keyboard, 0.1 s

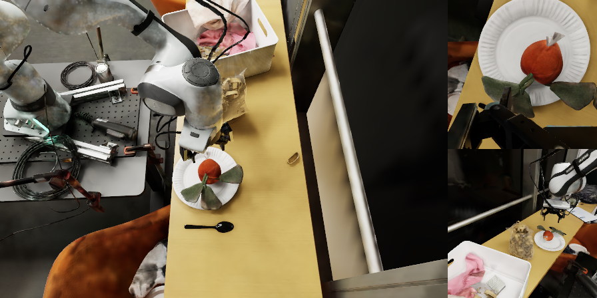R -49 780 382, -1 100 -2, 90 2 44, 88. Camera 956, 0 89 46, 100 0 0

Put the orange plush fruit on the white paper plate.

> f1
